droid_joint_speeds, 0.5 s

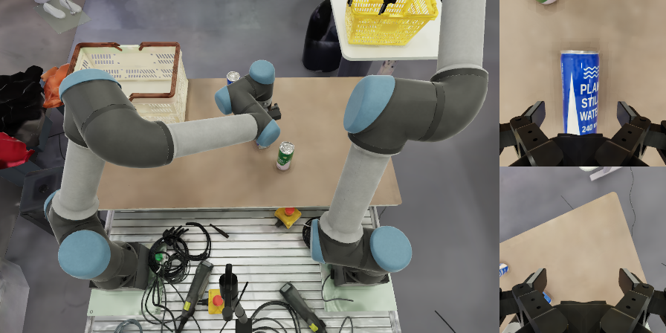R joints -190 -63 45 -72 -90 13, 678 -393 423, -1 1 -100, -40 -92 0, 85. L joints -236 -55 87 -122 -90 108, 491 -77 68, 0 0 -100, -28 96 0, 85. Camera -149 -22 1045, 43 -1 -90, -2 -100 1

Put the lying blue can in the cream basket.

[0.00, 0.00, 0.00, 0.00, 0.00, 0.00, 0.00, 0.00, 0.06, 0.04, -0.10, 0.00, 0.00, 0.00]
